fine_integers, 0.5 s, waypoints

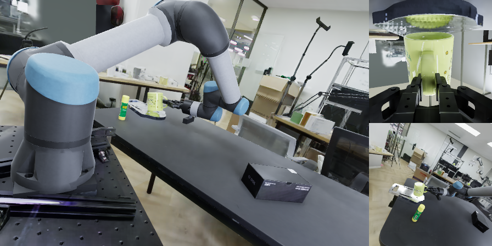R 539 501 84, -50 86 -12, -86 -51 0, 16. Camera -49 -440 349, 59 75 -30, 80 -53 27
53939,50067,8370,-17011,9760,15030,1587

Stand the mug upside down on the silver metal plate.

54573,48880,6793,-17016,9761,15049,8
